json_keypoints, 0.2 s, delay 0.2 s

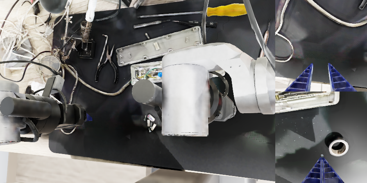R 198 -134 50, 0 0 -100, -4 -100 0, 3. L 167 221 63, 0 -1 -100, 19 -98 1, 33. Camera 179 -209 696, 10 38 -92, 3 -92 -38
{"right": {"points": [197.3, -133.5, 170.3, 198.3, -122.2, 50.2, 197.2, -145.4, 50.3]}, "left": {"points": [166.5, 222.5, 183.2, 171.7, 195.5, 63.5, 161.5, 247.0, 62.9]}}

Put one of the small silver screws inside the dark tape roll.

{"right": {"points": [206.4, -172.2, 153.5, 207.1, -162.3, 33.4, 206.1, -182.3, 33.5]}, "left": {"points": [170.5, 158.7, 175.7, 168.1, 131.1, 56.0, 172.9, 183.8, 55.4]}}
